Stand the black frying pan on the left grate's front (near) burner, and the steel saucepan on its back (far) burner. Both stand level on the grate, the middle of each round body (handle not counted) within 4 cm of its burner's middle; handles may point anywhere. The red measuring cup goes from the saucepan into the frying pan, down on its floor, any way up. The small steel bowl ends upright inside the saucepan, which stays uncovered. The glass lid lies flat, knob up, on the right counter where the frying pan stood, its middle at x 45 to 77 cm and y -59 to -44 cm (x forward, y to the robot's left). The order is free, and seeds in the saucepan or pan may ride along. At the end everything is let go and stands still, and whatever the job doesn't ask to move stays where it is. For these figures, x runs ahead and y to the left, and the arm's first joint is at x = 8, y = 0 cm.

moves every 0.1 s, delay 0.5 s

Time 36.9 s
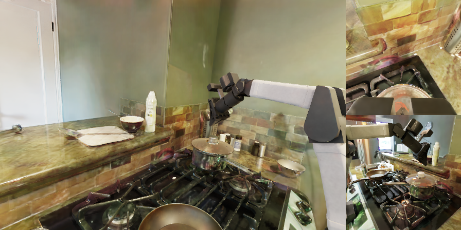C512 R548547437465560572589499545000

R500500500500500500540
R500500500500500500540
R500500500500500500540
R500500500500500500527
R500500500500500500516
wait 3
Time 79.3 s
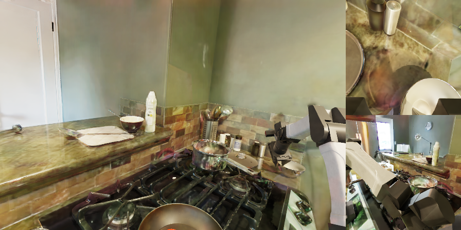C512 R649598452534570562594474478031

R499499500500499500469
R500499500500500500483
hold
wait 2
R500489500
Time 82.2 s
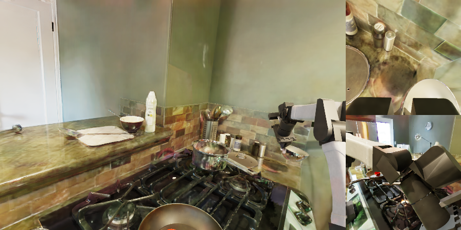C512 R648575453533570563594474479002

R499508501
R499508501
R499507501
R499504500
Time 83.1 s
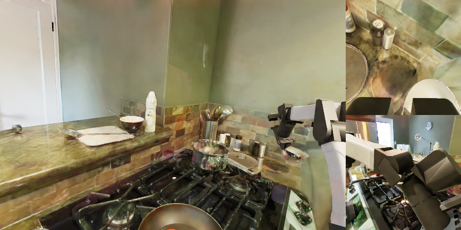C512 R649577452534571562594473479002

R466486490500493501498
R455474489502489502498
R450464488503487502498
R451459487503486502498
R453461485502486502498
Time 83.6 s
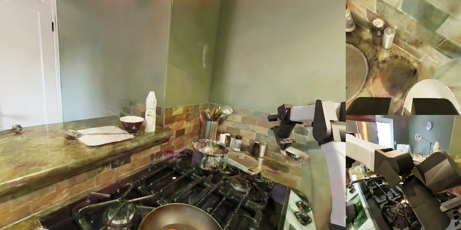C512 R648578452534571562594473480002

R454469482500485502498
R453475480498485503498
R452478479497485503498
R452477479497485503498
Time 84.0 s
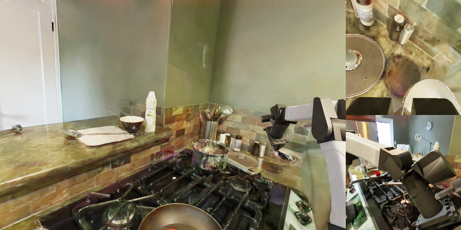C512 R637577450527573563596474489002

R452474478498486503498
R452471478499486503498
R453468479500487502498
R454466480500487502498
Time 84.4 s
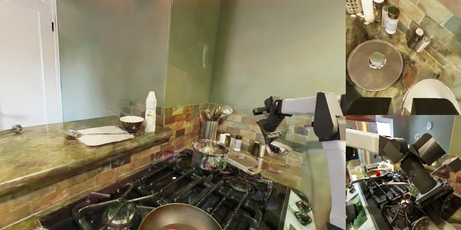C512 R624569449518572567597475501002

R454464481500487502498
R455463481501488503498
R455464480501488503498
R455467479500488503498
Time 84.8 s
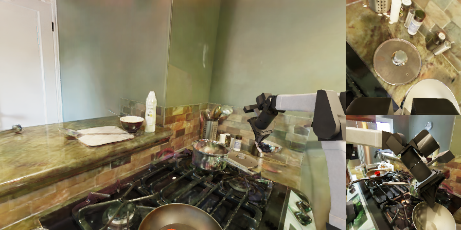C512 R610566445507574566596477515002

R456467478500488503498
R455469479500488503498
R456473478499488502498
R456477478498488502498
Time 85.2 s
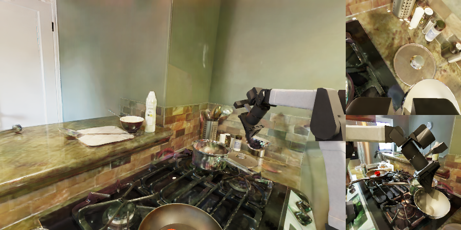C512 R596561442499575566594478527002

R455482479496487502498
R455489480495486501498
R455496481494486501498
R455502479493485500498
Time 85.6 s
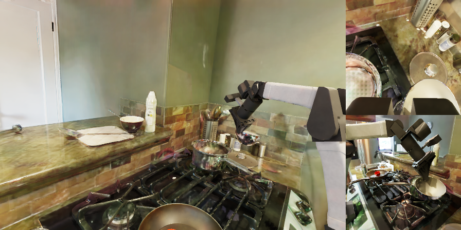C512 R582554439490575566590478538002

R455503478493485500498
R458501479494485500498
R470500483495489500498
R476501485496491500498
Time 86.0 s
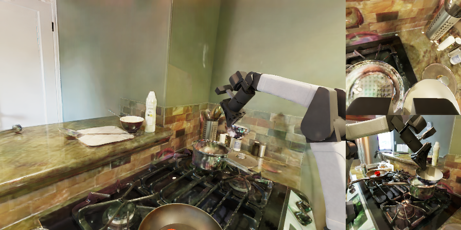C512 R567547436480573565585479549002

R480502486496493500498
R481503487497494500498
R480503488497494500498
R482502488497494500498
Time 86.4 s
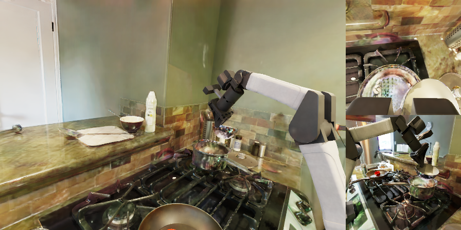C512 R553547432472576559577481561002

R486501490497495501498
R489501491497496501498
R489500491498496500498
R488500491498496500498
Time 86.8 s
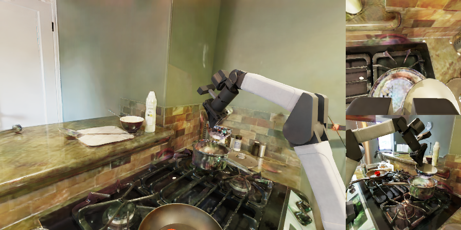C512 R547548430469577556573482566002

R487500490498496500498
R491500491498496500498
R495499493498497500498
R498499494
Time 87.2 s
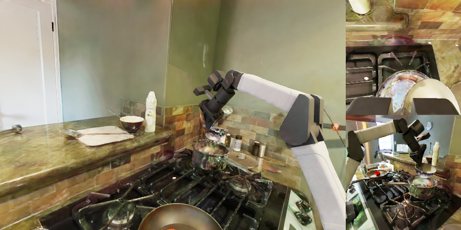C512 R544549429467577554571482568002

R498498494
R498499494
R498499494
R498499494
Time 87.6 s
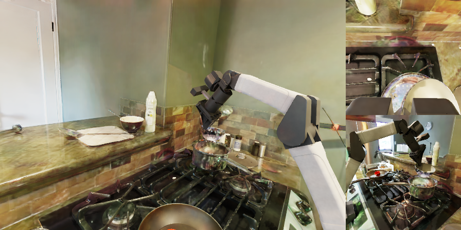C512 R541550428466577553569482570002

R499500496
R499500497
R499499498
hold
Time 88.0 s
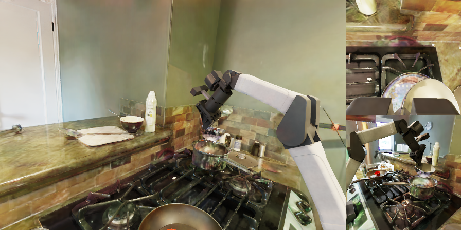C512 R541549428466578553569482570002

hold
hold
hold
hold
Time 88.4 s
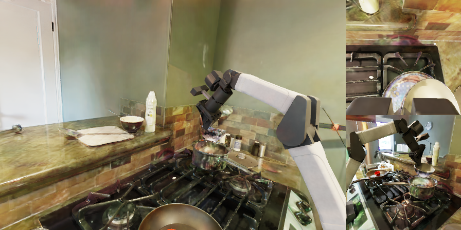C512 R541550427465578552568483571002

R501514501500499500498
R502527501500497499498
R502538501500497499498
R501531504503498501498
R498506509507499505498
R497496511510500507498
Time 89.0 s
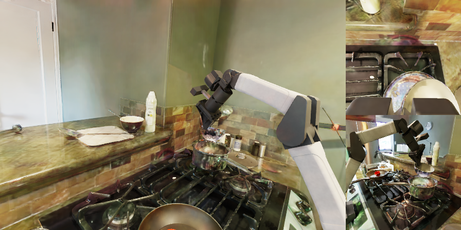C512 R540550427465578551568483572002

R497491511510500507498
R498497508509501506498
R499498507507501504498
R500499506506501504498
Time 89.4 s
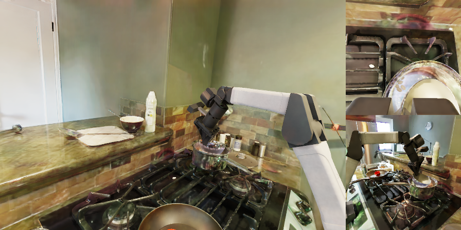C512 R542568424470586542564486575002

R501496506505501504498
R501495505505501504498
R502495504505501503498
R502494503505501503498
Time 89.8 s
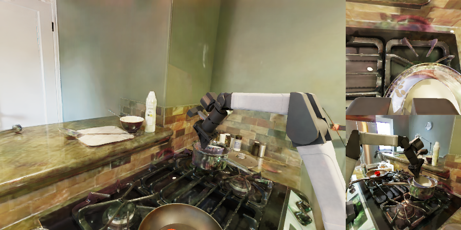C512 R541572426467583545564485575002

R503494503504501503498
R503497502503502502498
R504498501503502502498
R504498500502502502498
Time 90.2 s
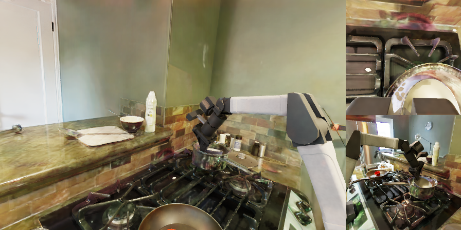C512 R540576426466583545564485575002

R505497499
R505497498
R505497498
R505498498
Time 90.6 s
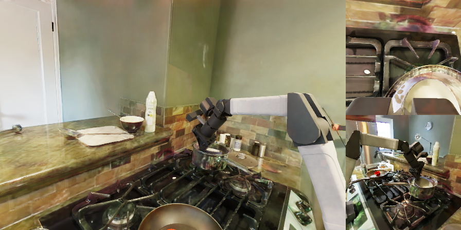C512 R540577427465581547564484575002

R504498498
R503497498
R503498499
R502498499
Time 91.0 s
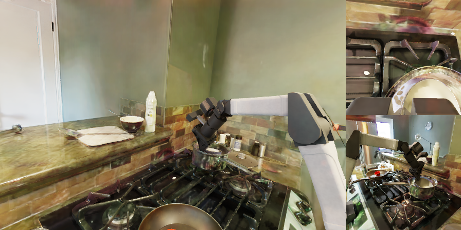C512 R539577427465580548564484575002

R502498500
R502498501
R502498501
R501498501
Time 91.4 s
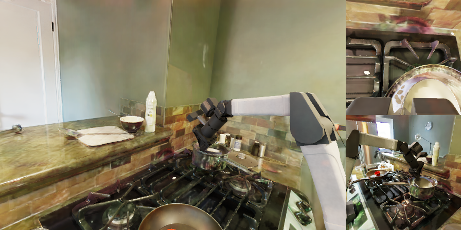C512 R540577427464580548565484575002

R501498500
hold
hold
hold
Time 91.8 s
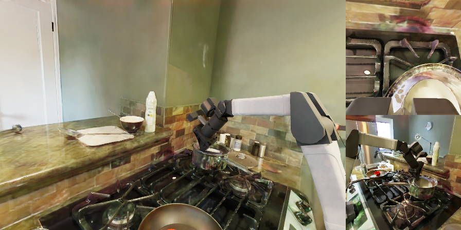C512 R540577427465580548565484574002

hold
hold
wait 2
R499499501501500500514
R499499501501500500514
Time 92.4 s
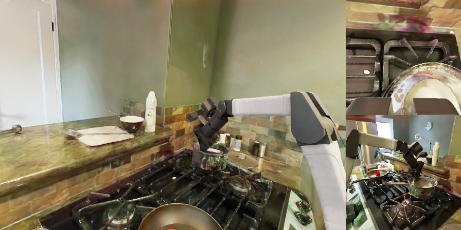C512 R540577427465580548565484574002

R499499501501500500513
hold
R499503501
R499504501
R499504501
R499496501
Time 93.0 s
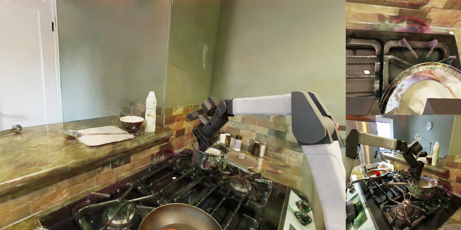C512 R541576426465580549566484574017

R499488501
R500466500500499500500
R501448499500498500500
R508450491501501502500
R516468481499505503500
R528495468497509505500
R534500464499513508500
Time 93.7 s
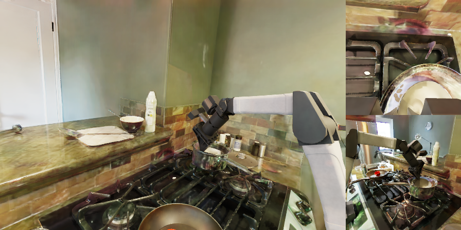C512 R540572427464579550566483574016

R536501467503515512500
R531495476509515515500
R527499481511514517500
R524506483511514516500
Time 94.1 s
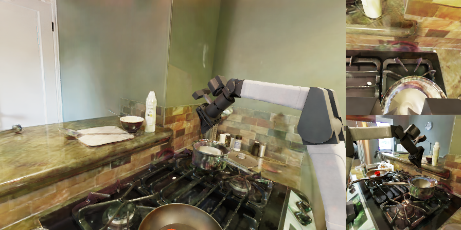C512 R541553426459572557568482571016

R521511487510513515500
R517511491509512514500
R514509495509510513500
R508503500507507510500
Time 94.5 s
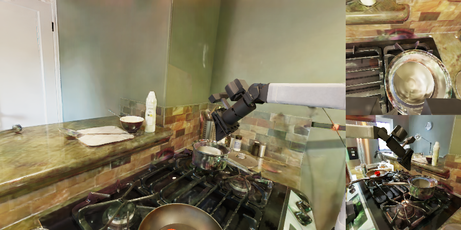C512 R553555412461568562577487562016

R506503501505506508500
R505503501504505507500
R507508497503505505500
R508510496501504504500
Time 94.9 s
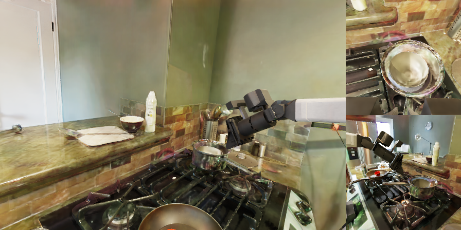C512 R561560403461557572585492552016

R507509497501504504500
R506509498501504503500
R506510497501503503500
R506510497501503503500
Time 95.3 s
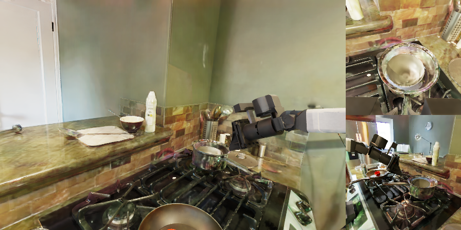C512 R563561402461549578588496547016

R505508498500503502500
R504506500
R502505502
R502506501
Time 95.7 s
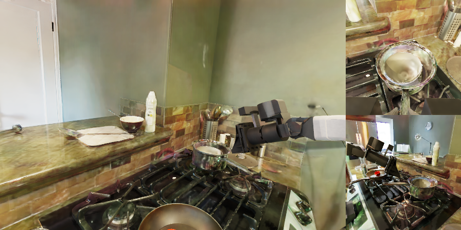C512 R565562400462546580590497544016

R502507501
R502507500
R502507500
R501506500
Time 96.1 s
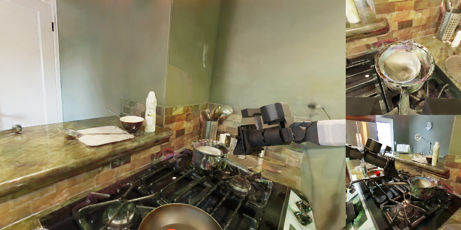C512 R566563399462544582590498543016

R501505500
R500503500
R500503500
R500503500
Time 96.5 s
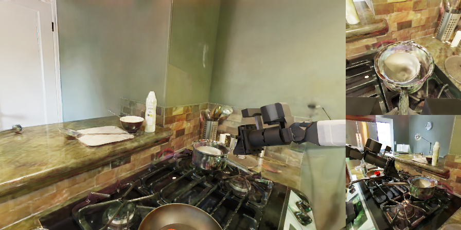C512 R566563400462543582591499542016

R500503500
R500502500
hold
hold
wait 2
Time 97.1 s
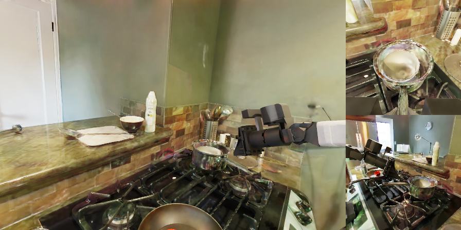C512 R567564399463544582591499542016

R497506509500499500540
R494512519500499500540
R491518524500499500527
R489517523501498501506
R489507517503497502500
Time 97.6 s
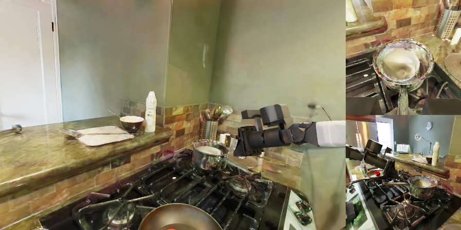C512 R567565399463545582591499542016

R490504514505497502500
R491503512505497502500
R492506510504497501500
R493507508502497501500
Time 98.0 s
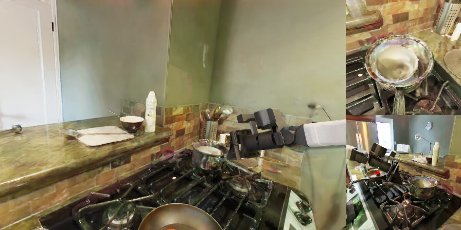C512 R566571404466548581592499540057

R494505507502498500500
R494504506502498500500
R495504505502498500500
R495505505502498500500
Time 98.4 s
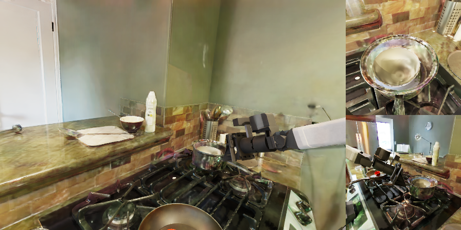C512 R564575409465546581592500540057

R495505504
R496503503
R497500501
R497498500
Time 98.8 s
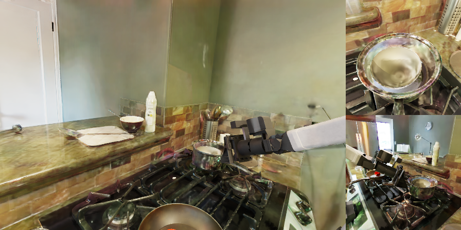C512 R563577411464546581591500540057

R497498500
R497499500
R498500499
R498500499
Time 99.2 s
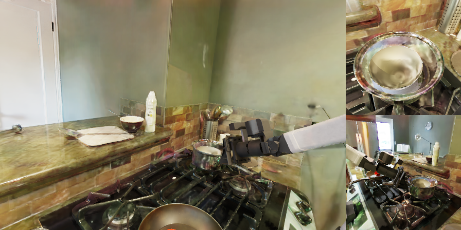C512 R563579412464546581591500540057

R499501499
hold
hold
R499501499500500500460
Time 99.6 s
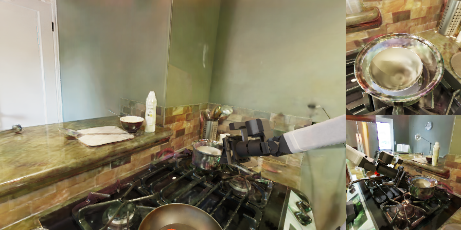C512 R563579412464545582591499541057

R500501499500500500460
R500500500500500500460
R502500501500501500478
R502500500500501500480
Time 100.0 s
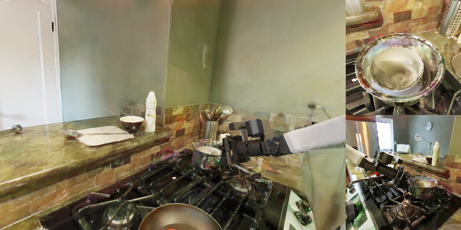C512 R563579412463544582591499542057

R501500500500501500480
R501500500500501500480
R501490500
R502480501
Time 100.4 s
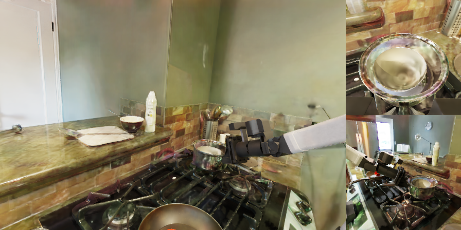C512 R562579412462544581590500543021

R502466501503501501490
R501453501505501503490
R501455501507501503490
R499458504508500504490
R497459507509500505490
R495460509510500505490
R495460509510500505490
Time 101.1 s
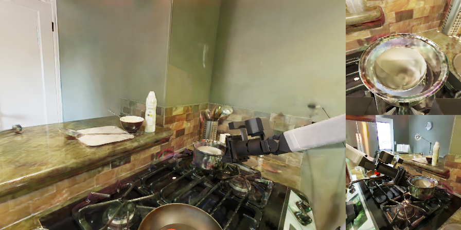C512 R562578411462546580590499543021

R495460509510500505490
R495462510510500505490
R495464511511500506490
R493465512512500506490
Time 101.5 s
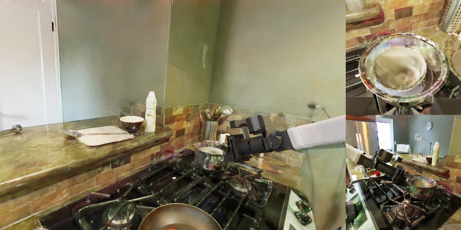C512 R563577409463549579590499543021

R493466513512500506490
R493469513511500506490
R494474513510500505490
R494480511509500505490
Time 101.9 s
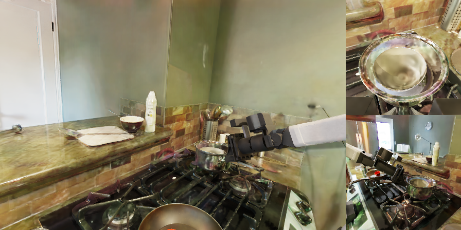C512 R564576408464551578591499542021

R495485509507500504490
R496488507506500503490
R497491506505500502490
R498493504504500502490
